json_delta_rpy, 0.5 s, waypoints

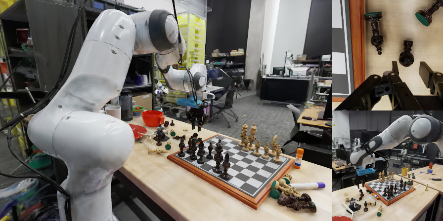R 647 202 53, 0 -1 -100, -5 100 -1, 38. Camera -99 -388 398, 64 72 -25, 75 -66 0

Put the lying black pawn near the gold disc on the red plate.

{"arm": {"position": {"x": -0.4, "y": 1.0, "z": -39.1}, "rotation": {"roll": 0.1, "pitch": 0.0, "yaw": 0.4}}}
